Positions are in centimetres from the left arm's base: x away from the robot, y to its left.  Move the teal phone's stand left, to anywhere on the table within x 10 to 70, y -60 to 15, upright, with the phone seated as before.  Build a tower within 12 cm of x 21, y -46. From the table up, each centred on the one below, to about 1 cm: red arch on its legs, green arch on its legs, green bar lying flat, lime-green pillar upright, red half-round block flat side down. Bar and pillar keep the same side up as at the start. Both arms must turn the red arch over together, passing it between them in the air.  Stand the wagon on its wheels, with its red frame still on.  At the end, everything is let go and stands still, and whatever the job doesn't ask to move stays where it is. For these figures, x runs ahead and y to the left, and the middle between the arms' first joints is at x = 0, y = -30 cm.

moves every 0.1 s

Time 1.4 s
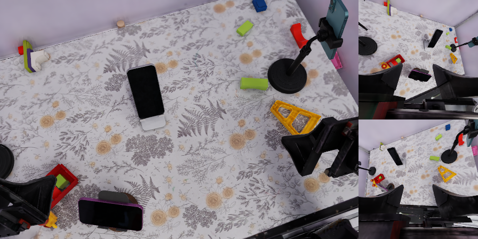C571 R553620286463551578592529525089 L434626267509545589590458512089

R503511512502507497473
R506522525505513495473
R510536543508523492480
R514539557513531490500
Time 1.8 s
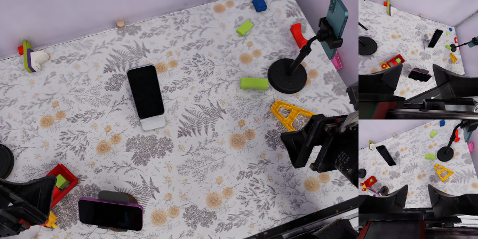C571 R554631291475554580596522516062 L434626267509545589590458512089

R518537567517536490500
R520534573521539489500
R522529574524541490500
R521525574526541490500
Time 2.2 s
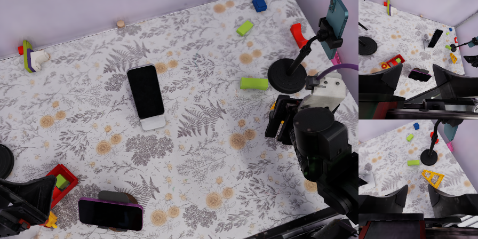C571 R559650307507552585599504490062 L434626267509545589590458512089

R519523572528541491500
R520519571530541492500
R522517569530541492500
R525515566530540492500
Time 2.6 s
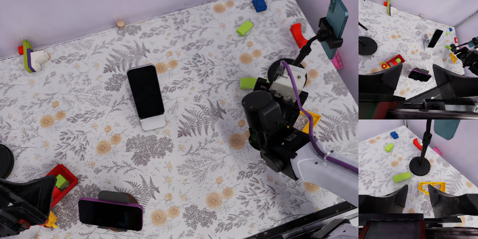C571 R564671328547534582588488454062 L434626267509545589590458512089

R528498558529536494500
R529484550528532495500
R523473530522522497500
R515471516516515499500
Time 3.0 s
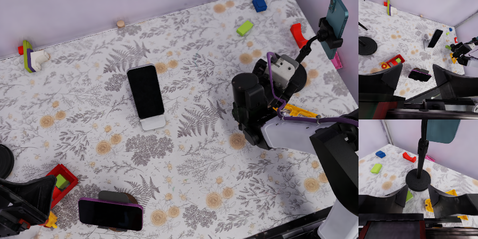C571 R570675342567516572574493433062 L434626267509545589590458512089

R508477505510509500500
R505482502506506500500
R503486502504504499500
R503488502503503499500
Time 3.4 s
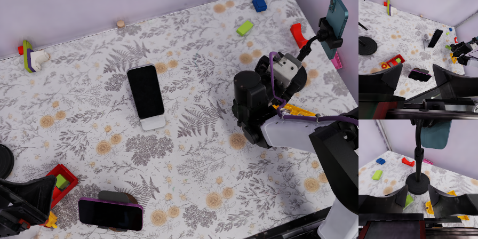C571 R571671343571511569570497429062 L434626267509545589590458512089

R502490502502503500500
R502493501
R501496500
R502500498
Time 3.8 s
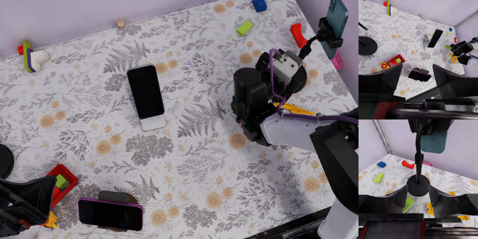C571 R571669344573510568568498427062 L434626267509545589590458512089

R502500498
hold
hold
R499498500
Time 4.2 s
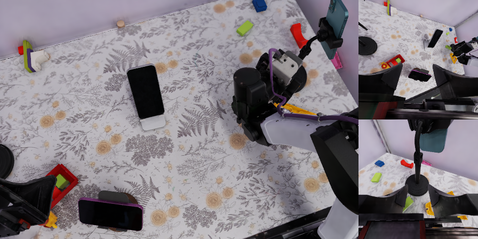C571 R572670343573511567568497427062 L434626267509545589590458512089

R499497500
hold
hold
hold
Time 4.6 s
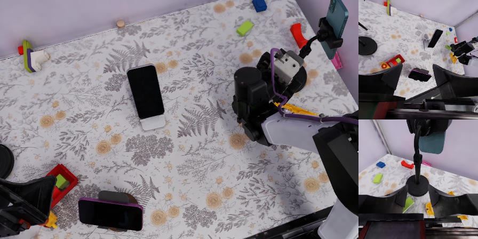C571 R572669343573510567568498427062 L434626267509545589590458512089

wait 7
R508501509501499499500
R516501516502500499500
R516502517
R517506518501499499500
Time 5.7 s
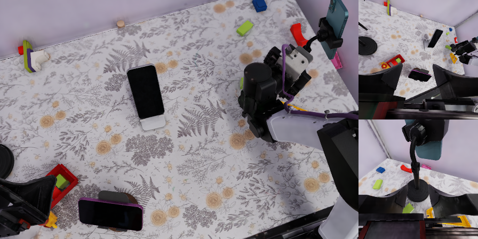C571 R577667346574509566566502425062 L434626267509545589590458512089

R511510518
R507509517499497498500
R507508516
R506507516
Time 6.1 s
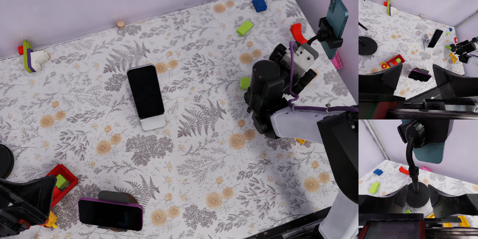C571 R580668349574508566566502425062 L434626267509545589590458512089

R505506515
R503507513
R503508512
R503509512
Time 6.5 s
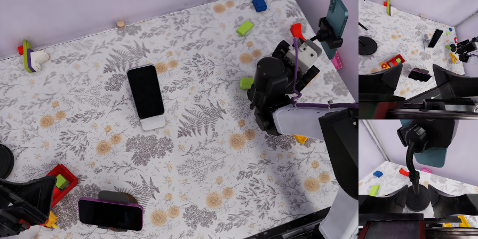C571 R582667351574508567567502425062 L434626267509545589590458512089

R504509513
R505509513
R503508511
R500508509
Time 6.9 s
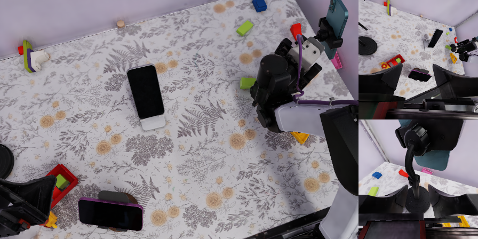C571 R584668353574508566567502425062 L434626267509545589590458512089

R499508507
R498508507
R498508507
R498508507
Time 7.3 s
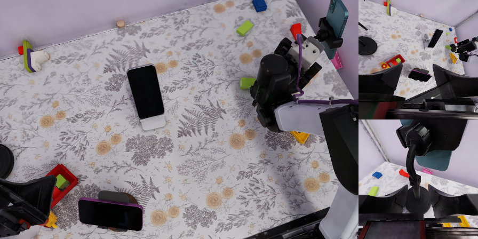C571 R584668353574508567567502426062 L434626267509545589590458512089

R499507505499499499460
R500504503499499500460
R501500502500500500460
R500498501501500500476
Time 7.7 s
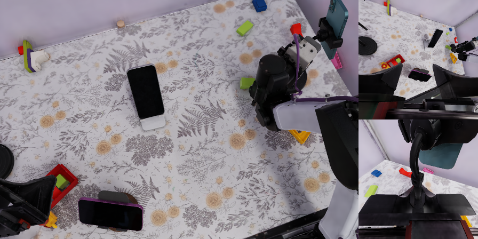C571 R584670354573508568568500426018 L434626267509545589590458512089

R500499500500500500481
R500499500500500500484
R500499500500500500484
R500499500500500500484
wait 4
R500482500
R500465500
R499444503
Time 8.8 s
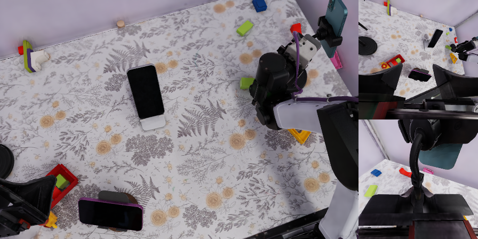C571 R584669355573510568569497427017 L434626267509545589590458512089

R498425506502499501490
R498428507506499502490
R493432520511496504490
R489444530512494504490
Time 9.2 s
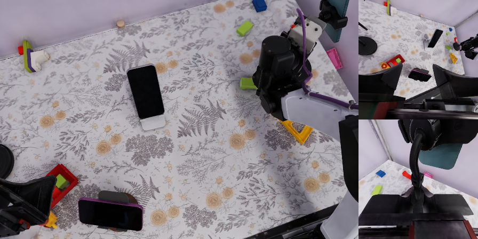C571 R582659358570513570572492431017 L434626267509545589590458512089

R486454538511492503490
R475460537511490503490
R465468532510488503490
R456474526509486503490
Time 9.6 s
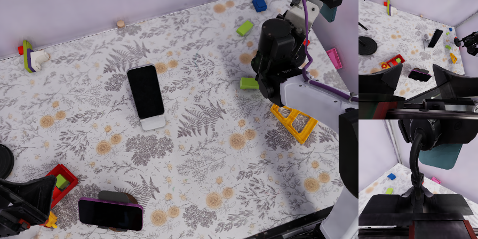C571 R577655367563513577578494438017 L434626267509545589590458512089

R464473518509490503490
R457468515511489504490
R455463512513490505490
R451460512514489505490
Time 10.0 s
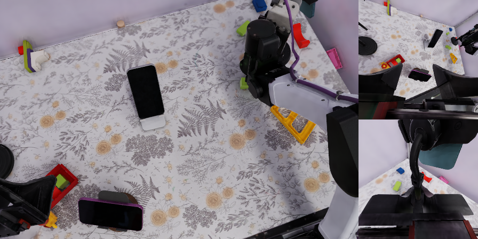C571 R566657370553516583585491448017 L434626267509545589590458512089

R460460511514492506490
R458461510514492506490
R457460509513492506490
R451460509513491507490
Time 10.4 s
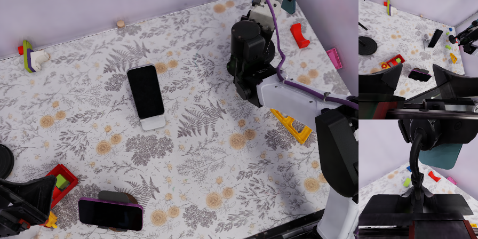C571 R554657372544516588590492456017 L434626267509545589590458512089

R459460508513493507490
R456460507514492507490
R455460507514492507490
R452459508513492507490
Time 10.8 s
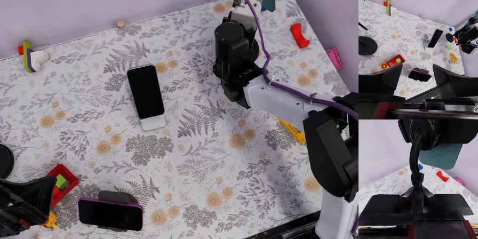C571 R542658373536516592593492465017 L434626267509545589590458512089

R460458507513494508490
R457458506514493508490
R455459505514493508490
R451460506514493509490
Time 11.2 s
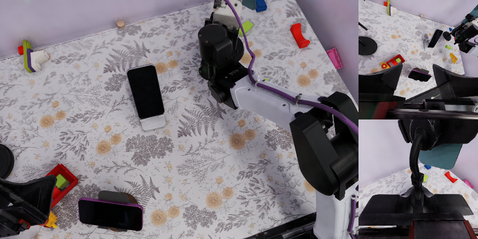C571 R531658373528516595596492473017 L434626267509545589590458512089

R460460506513495509490
R466471504513494509490
R474482504513493510490
R483491505514496510490
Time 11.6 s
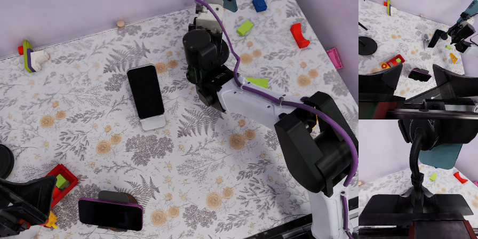C571 R521662373520517596598492481017 L434626267509545589590458512089

R488498505514498510490
R493499504514500510490
R495493503514500510490
R496484503513500510490
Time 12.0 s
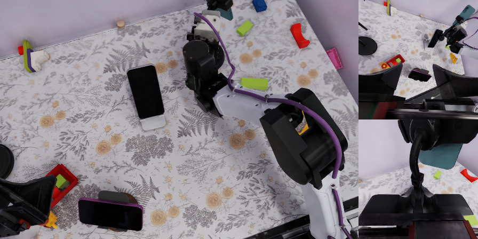C571 R520669374519514597598495482017 L434626267509545589590458512089

R496489501511500508490
R496493501509500506490
R496496500508500506490
R497496499507501505490
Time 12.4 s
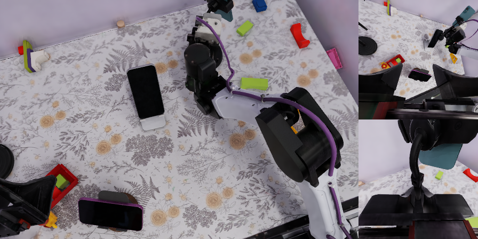C571 R519670375518511598598499482017 L434626267509545589590458512089

R498498498506501504490
R498501498505501503490
R499503498504500503490
R499506497503500503490
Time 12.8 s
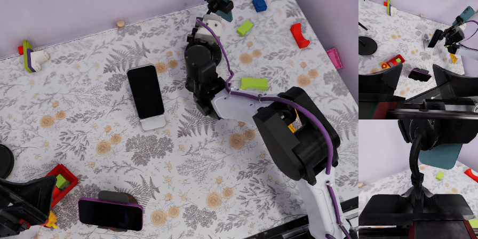C571 R519670376518508598598500482017 L434626267509545589590458512089

R500508497503500503490
R499508496502501502490
R500508496502501502490
R499508495
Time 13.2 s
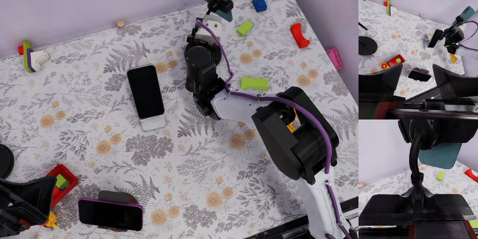C571 R519670376518507598598501482017 L434626267509545589590458512089

R500508496
R500508496
R500508496
R500508496
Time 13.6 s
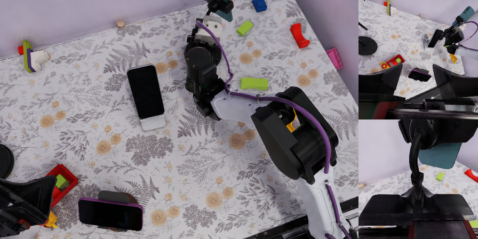C571 R519670376518506598598501482017 L434626267509545589590458512089

R500508496
R500508497
R500508497
R499509498
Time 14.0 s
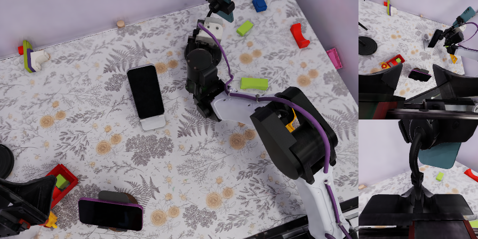C571 R519669375519504598598503481017 L434626267509545589590458512089

R499509498
R499508498
R499508498
R499508498
R499508498
R499508498
R499508498497499500540
R499508498497499500540
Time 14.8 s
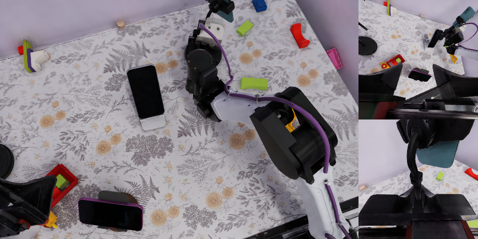C571 R519671375519505598598504480036 L434626267509545589590458512089

R499508498497499499536
R499496501
R499485503
R499483503503499499500
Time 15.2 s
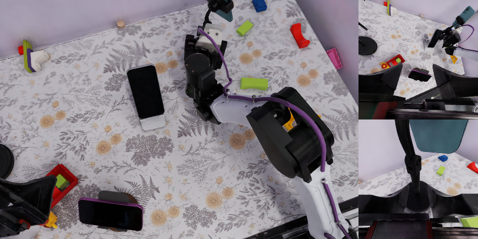C571 R520676374519509598598503480056 L434626267509545589590458512089

R499483504503500499500
R496480487503500499500
R493478470503500500500
R494481449505497502491
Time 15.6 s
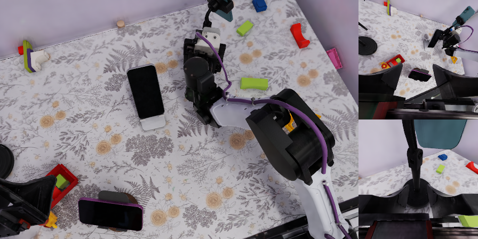C571 R519677371519510598598500481056 L434626267509545589590458512089

R496480436508496504491
R524484453507492506493
R550489475505489506500
R573489503499488505500
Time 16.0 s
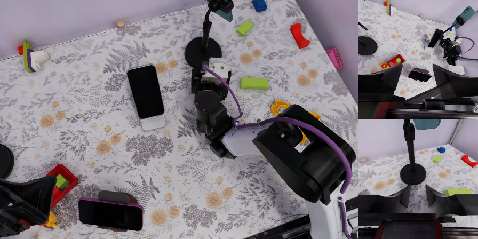C571 R525680352509513599600498491047 L434626267509545589590458512089

R582484521495487505500
R575480529492484503500
R565484526488480501500
R559494522484478498500
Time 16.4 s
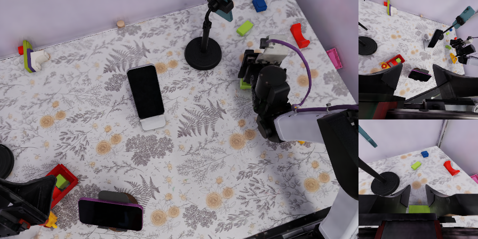C571 R555675361503521598600501496047 L434626267509545589590458512089

R558504521481477497500
R557501526482478497500
R556494530484479497500
R554490533487480498500
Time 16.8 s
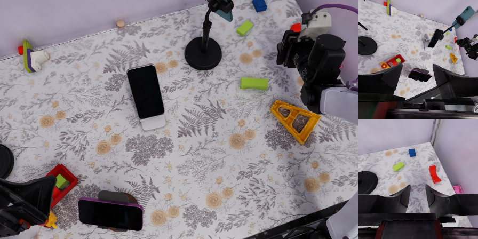C571 R579672371493535593600500508047 L434626267509545589590458512089

R552495535487480498500
R538521526486482499500
R525543515484484500500
R506545500486487501500
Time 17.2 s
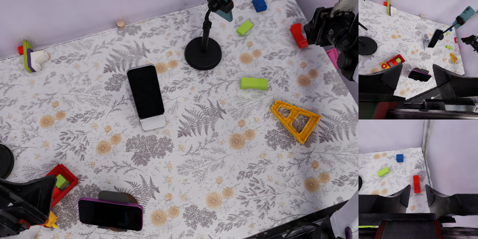C571 R595672381484543589598499518047 L434626267509545589590458512089

R495533496490490501500
R493512497496493501500
R496499502501495501500
R498497504502496500500
